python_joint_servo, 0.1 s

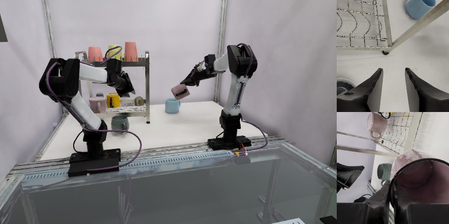R joints -1 76 53 -4 -49 43, 350 -171 243, 61 74 -29, 18 -49 -85, 5. L joints -29 54 37 -5 -3 -30, 287 135 213, 84 -41 -36, -24 -86 44, 31. Camera -824 188 469, 92 -22 -31, -23 -97 0
right.servo_j([-0.016, 1.335, 0.934, -0.069, -0.848, 0.743])
right.gripper.move(0.005)
left.servo_j([-0.513, 0.936, 0.653, -0.088, -0.049, -0.521])
left.gripper.move(0.031)

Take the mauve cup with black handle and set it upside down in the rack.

right.servo_j([0.074, 1.200, 0.842, 0.196, -0.805, 0.997])
right.gripper.move(0.000)
left.servo_j([-0.521, 0.876, 0.695, -0.222, 0.008, -0.679])
left.gripper.move(0.041)
